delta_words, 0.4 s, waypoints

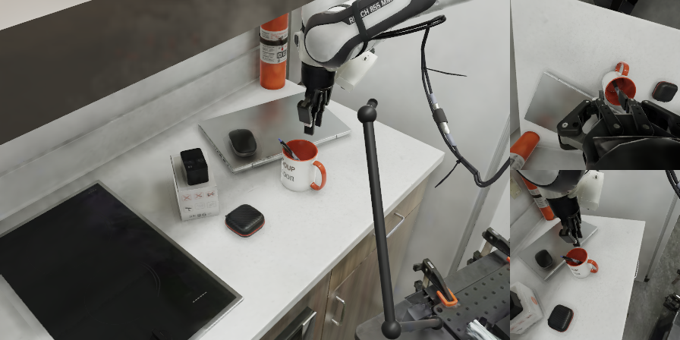R 133 662 931, 0 100 -2, -51 -1 -86, 33. Camera 812, 0 65 76, 100 0 0

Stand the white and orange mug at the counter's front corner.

R left 9 down 65 away 10 tipaway 1 ccw 3 close 1
